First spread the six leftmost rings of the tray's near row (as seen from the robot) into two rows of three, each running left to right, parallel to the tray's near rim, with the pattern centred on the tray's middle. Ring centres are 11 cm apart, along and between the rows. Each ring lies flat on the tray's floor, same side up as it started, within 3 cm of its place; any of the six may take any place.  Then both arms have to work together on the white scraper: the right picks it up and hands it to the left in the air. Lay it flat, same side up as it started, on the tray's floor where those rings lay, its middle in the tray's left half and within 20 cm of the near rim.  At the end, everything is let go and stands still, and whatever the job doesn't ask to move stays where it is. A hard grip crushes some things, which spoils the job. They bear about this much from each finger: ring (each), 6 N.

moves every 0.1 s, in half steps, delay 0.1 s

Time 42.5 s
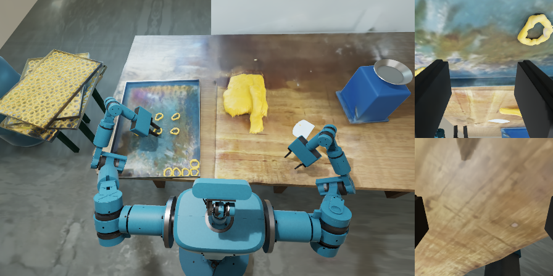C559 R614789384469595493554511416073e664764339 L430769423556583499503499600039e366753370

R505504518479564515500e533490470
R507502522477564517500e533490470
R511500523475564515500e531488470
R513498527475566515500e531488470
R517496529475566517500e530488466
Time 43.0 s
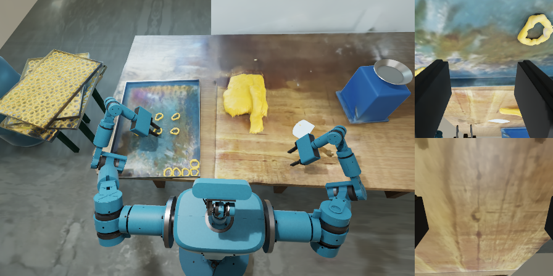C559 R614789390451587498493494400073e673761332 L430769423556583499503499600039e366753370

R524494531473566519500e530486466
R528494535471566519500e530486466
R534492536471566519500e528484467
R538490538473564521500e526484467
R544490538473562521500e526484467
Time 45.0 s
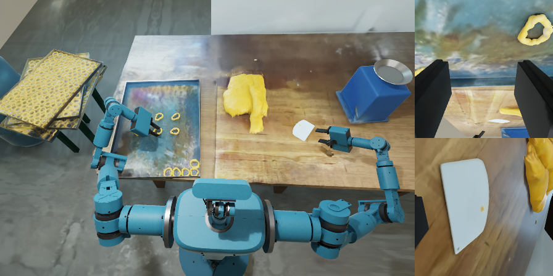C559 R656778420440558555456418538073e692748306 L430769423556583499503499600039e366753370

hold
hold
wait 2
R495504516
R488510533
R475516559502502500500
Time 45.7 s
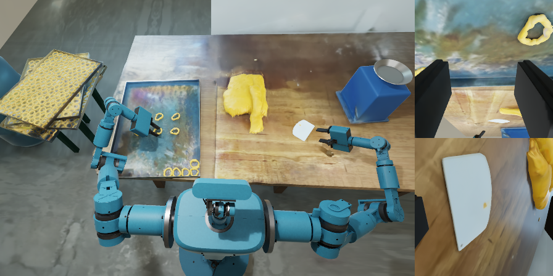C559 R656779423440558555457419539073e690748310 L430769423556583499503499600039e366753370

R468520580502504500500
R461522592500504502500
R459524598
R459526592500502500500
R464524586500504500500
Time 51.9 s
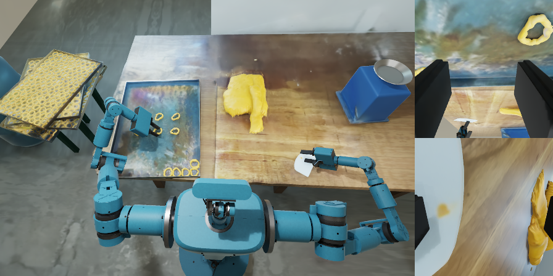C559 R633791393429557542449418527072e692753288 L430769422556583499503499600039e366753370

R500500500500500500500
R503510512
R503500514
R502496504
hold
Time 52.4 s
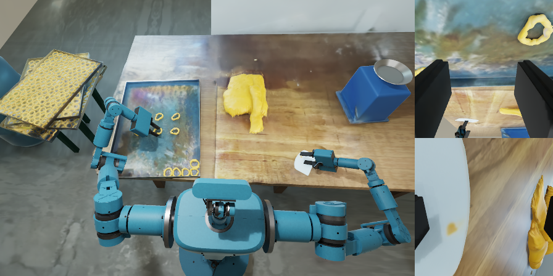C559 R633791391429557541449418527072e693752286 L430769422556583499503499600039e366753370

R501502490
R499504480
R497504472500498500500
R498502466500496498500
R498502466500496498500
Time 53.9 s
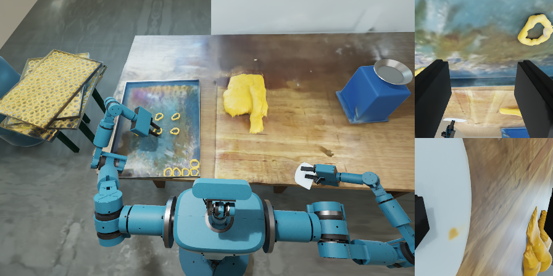C559 R629791368426557537448418523072e696741267 L430769422556583499503499600039e366753370

R499504472
R501502484
R502500496
hold
hold
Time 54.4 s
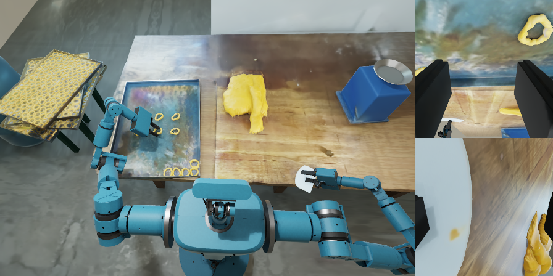C559 R628791364426557536448418523072e696736263 L430769422556583499503499600039e366753370

R508490492500498498468
R511478481500498498468
R526476459502500502480
R537480438504500506494
R547496430507502520500
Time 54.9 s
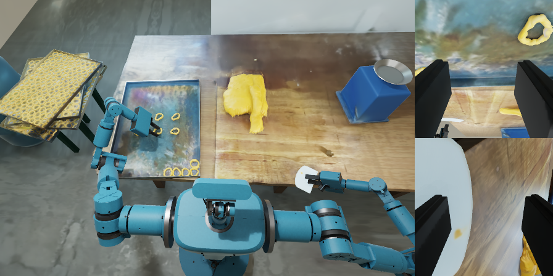C559 R631788357425556535448417521043e695734258 L430769422556583499503499600039e366753370

R553508429511502529500
R557522441516504539500
R558536449520502549500
R543554472523504551500
R526568491520504549500
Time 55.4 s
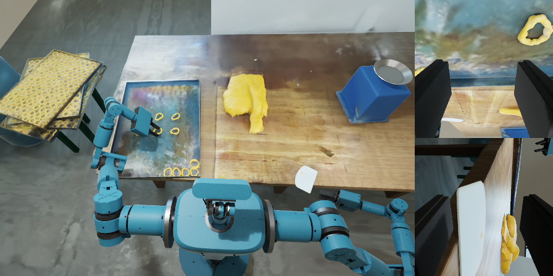C559 R645793340411522540480402508042e684753245 L430769422556583499503499600039e366753370

R500548508513502529500
R483528517504502510500
R488512509
hold
hold
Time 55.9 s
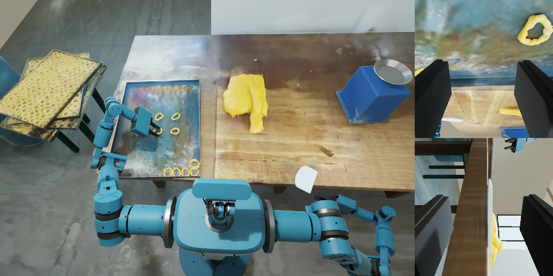C559 R644802341409501542499400500042e676771253 L430769422556583499503499600039e366753370

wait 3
R488500505
R478498509
R467496514
R459496518498498502500
R455496516500498502479
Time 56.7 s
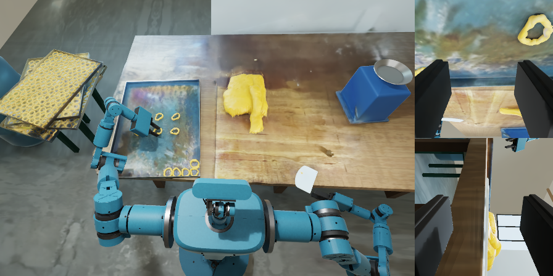C559 R639801344409501542498400499042e674772253 L430769422556583499503499600039e366753370

R455496518500500502479
R465496514500500502490
R472498509
R486498507500500500478
R496500500498500500478
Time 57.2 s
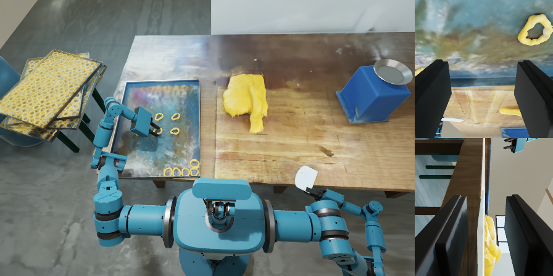C559 R630800348409500542499400499010e672774253 L430769422556583499503499600039e366753370

R500500500498500500491
hold
hold
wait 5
R500494500
R500488498
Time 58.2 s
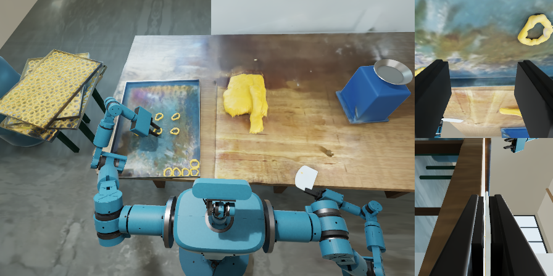C559 R629800348409500542500400500003e672774252 L430769422556583499503499600039e366753370

R500478498
R500468500
R500462500
R500460500
R500478500
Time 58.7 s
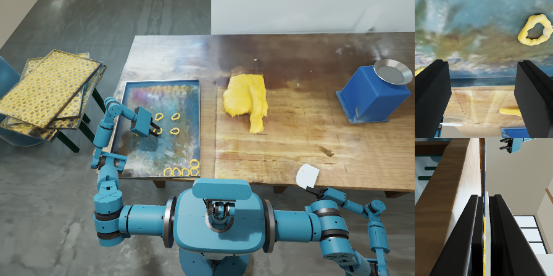C559 R629791348409500542500400500003e674771250 L430769422556583499503499600039e366753370

R500496498
hold
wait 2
R496482506 L506488502502502498500
R493462512 L512476501506506496500
R475438525502498500498 L532466500517514485500
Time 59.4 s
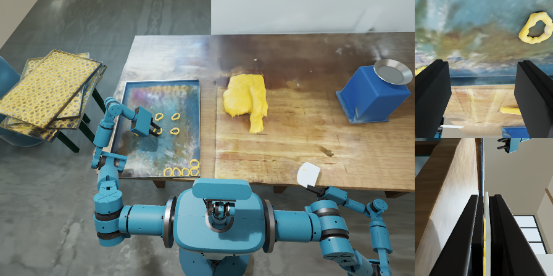C559 R628788349409500542500400500003e675769250 L431768422556583498504499600039e367754370

R458420536502496500498 L550460501527522477500
R436414543500490500498 L570462498536530468500
R417412552500488500498 L586462498542536462500
R407422553502488498498 L592468499544536460500
R399428553502486498498 L596470497546538460500
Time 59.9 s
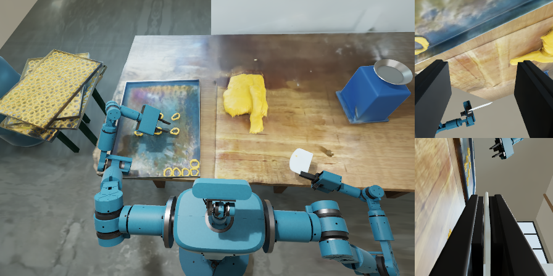C559 R612767361407500536500400501003e681766260 L449758423577563504526462589039e373761369

R393436555502486500498 L598472495546538460500
R391442554504486500498 L598474495546538458500
R384448552502488500498 L602476495546538458500
R380452550502488500498 L604476497544538460500
R378462546502488500499 L604476493544538460500
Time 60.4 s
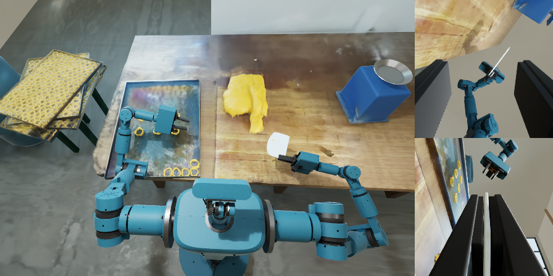C559 R583752375403501525500400501003e681770288 L476750421595529492529417548039e393771369

R374464548504490500499 L606476493544536460500e603484525
R374468546502492500499 L602478493538534464500
R372476540502494500498 L602478493534532468500
R380486534 L588484492525522477500
R391490529502496500499 L572486490515514485500
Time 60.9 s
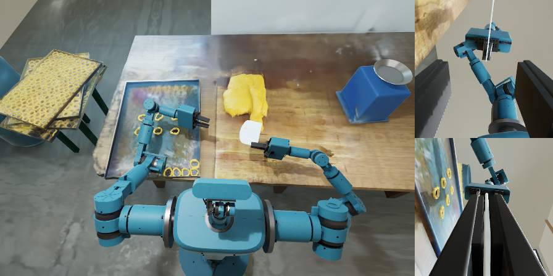C559 R546744390402500520500400500003e669772322 L505744420594503466504400504039e417765376

R421494518 L550492492510508492500
R447498513 L534494492
R472500505 L518498495e494498502
R494498500 L504500498e486498505
hold
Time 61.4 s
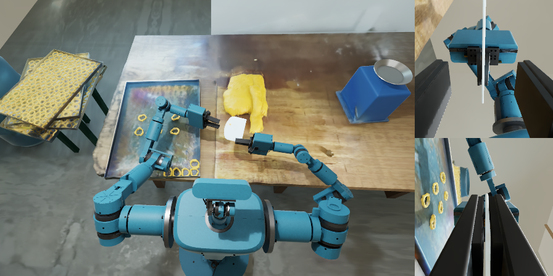C559 R533743392402500517500400499003e661772334 L514743417592500462501400500039e423761377

hold
hold
L516500493
L531498486
L545498480500500500481
L553498475500500500481e512506495
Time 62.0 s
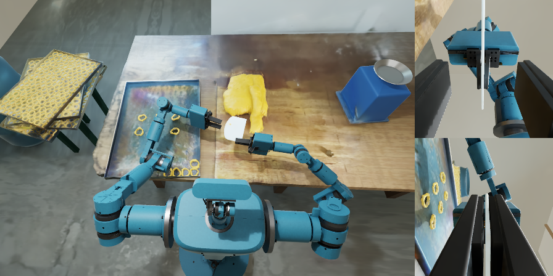C559 R533743392402500517500400499003e661772334 L519743416593501462500400500029e425762377

L547498478500502500491e502502500
L539502480
L519500489500500500478
L504500496500500500478
L500500500500500500491
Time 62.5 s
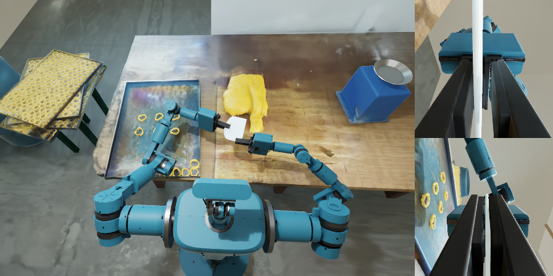C559 R533743392402500518500400499003e661772334 L527743412592501462500400500006e427763376

hold
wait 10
R500502500500500500538
R500500500500500500538
R500500500498500500527
R500500500500500500511
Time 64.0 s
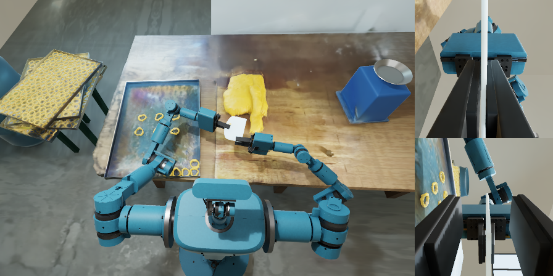C559 R533743392402500518500400500034e661772334 L527743412592501462501400500003e427763376

hold
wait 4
R522500495
R542500492
R576500488 L482504499500502502498
R601502485 L464510496502506504498e459490514
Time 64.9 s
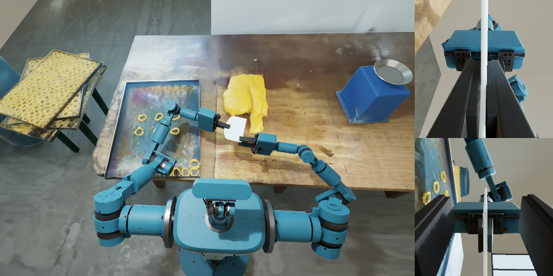C559 R540742391401500517500400499040e664771330 L527743412592501461501400500003e426763376

R611502486 L434516493506510508498e439486519
R611500486 L409522491508512510498
R584500490 L391526489511514511498
R556500493 L379530488513518513498
R530500498 L375530490513518513498
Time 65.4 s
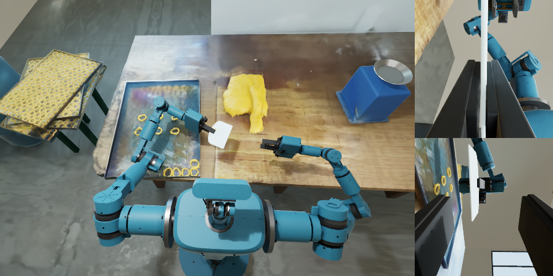C559 R567743387402500517500400499040e675770314 L501750408585514449510401491003e410759380

R506500502 L373528490511518513498
L373528488513518511498
L373528488513518511498
L373530488511518513498
L375528488513518513498
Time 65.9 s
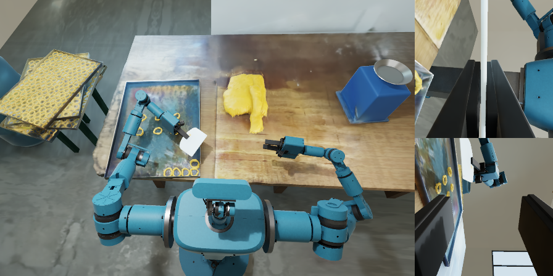C559 R568743387402500518499400499040e676770313 L470757404574528438518404479003e395752382

L373528488513516513498e456478498
L375528490511516513498e460480498
L375530488511518511498
L375528486513518511498
L375528488513518513498
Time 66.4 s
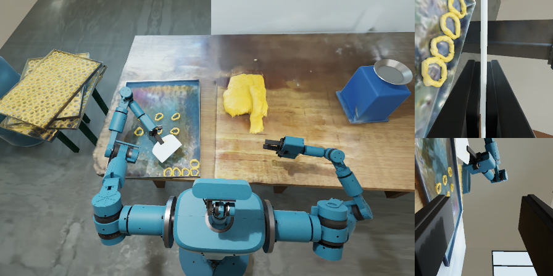C559 R568743387402500518499400499040e676770313 L432766400556544430524411462003e381745381

L373528488511518513498
L381532490511516511498
L389538490509514512498
L419546492506510510498e459484488
L446554495504506506498e469490490
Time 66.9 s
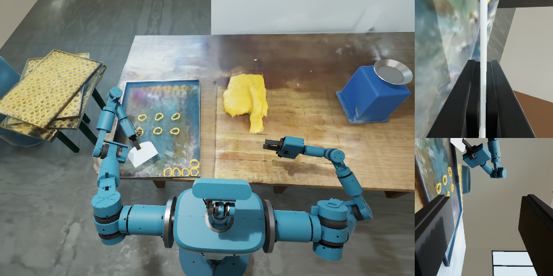C559 R568743387402500518499400499040e676770313 L402776397540557428527418450003e371740379

L464552496
L482546497
L490536499
L494530500
L498516500
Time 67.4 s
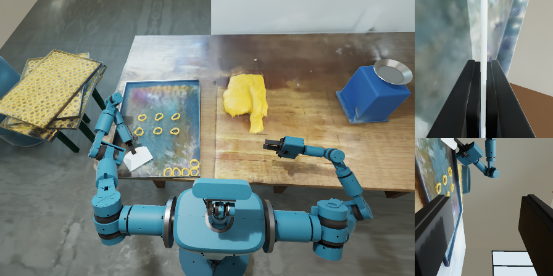C559 R568743387402500518499400499040e676770313 L396787397538558428528419449003e368740378

L500504498
hold
hold
hold
L500500500500502500540
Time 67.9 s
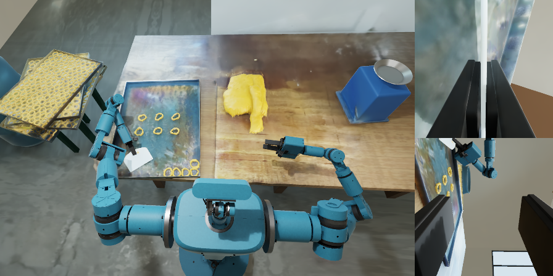C559 R568743387402500518499400499040e676770313 L396788397538558428528418449003e369741378

L500500500500504500540
L500500502500502500540
L500500500500500500533
L495506510502500500517
L489514523504500502500
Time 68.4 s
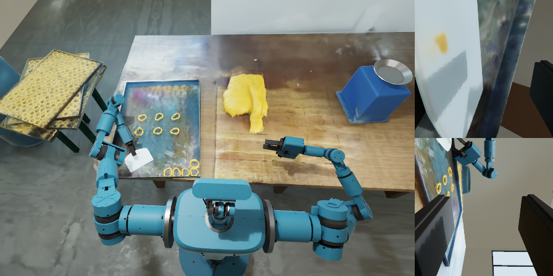C559 R568743387402500518499400499040e676770313 L395789397538558428527418449060e369740378

L487508527508500506500
L485502529512502507500
L484484531518502509500
L484470531523500511500
L485442527525500513500
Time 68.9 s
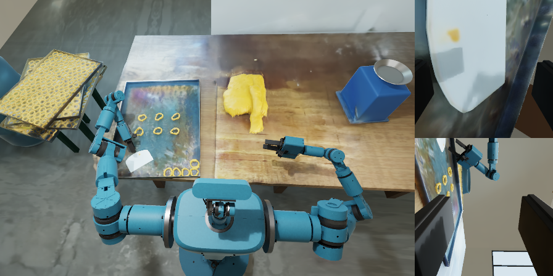C559 R568743387402500518499400499040e676770313 L392788405533569435532427439061e370735380

L487416523527502513500
L489430519523502511500
L493452514514500507500
L496476508506502504500
L498494502
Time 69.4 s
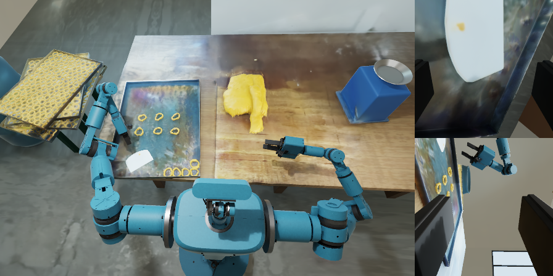C559 R568743387402500518499400499040e676770313 L389773410526582449538443427061e362730378

hold
hold
hold
hold
hold
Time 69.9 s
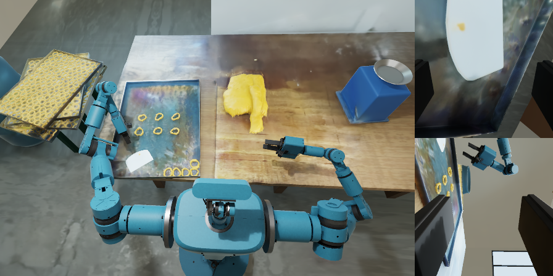C559 R568743387402500518499400499040e676770313 L389772410526582450538443427061e362729378

hold
hold
hold
hold
hold
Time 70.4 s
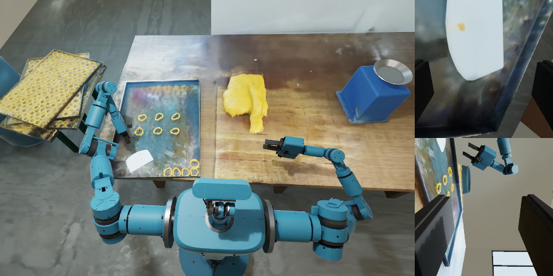C559 R568743387402500518499400499040e676770313 L389772410526582450538443427061e362729378

hold
hold
hold
hold
hold
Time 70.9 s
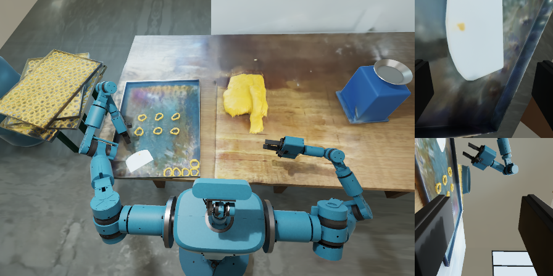C559 R568743387402500518499400499040e676770313 L389772410526582450538443427061e362729378

done
